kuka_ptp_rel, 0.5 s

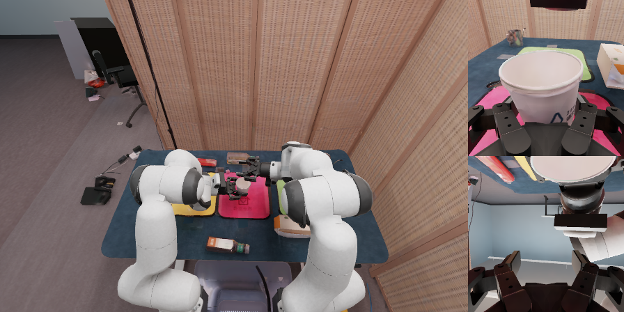R joints 19 18 -16 -128 100 101 -11, 548 12 247, 17 98 -14, -99 17 -2, 65. L joints -7 32 0 -127 -99 113 112, 520 -13 94, 16 -94 -31, -99 -16 0, 61. Camera -120 -3 1133, 64 4 -76, 4 -100 -2

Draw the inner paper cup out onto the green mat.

R: PTP_REL {A1 -0.07, A2 -0.07, A3 0.00, A4 -0.15, A5 0.01, A6 -0.13, A7 -0.29}
R: GRIP(65.0)
L: GRIP(61.0)
